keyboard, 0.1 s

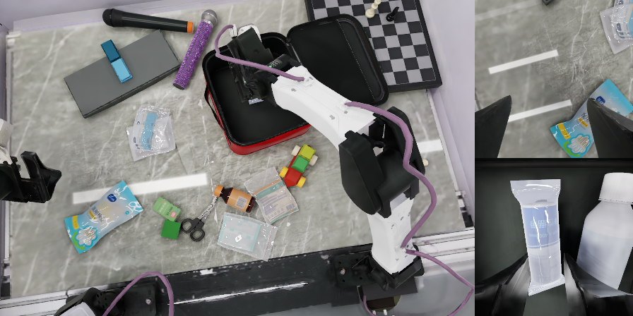R 32 736 342, -15 86 49, 94 -3 35, 38. L -414 605 103, 9 73 68, 99 -1 -12, 85. Camera 767, -1 98 20, 100 1 0

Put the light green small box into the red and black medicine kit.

R> a1 r17 w1 i1 j1 x1
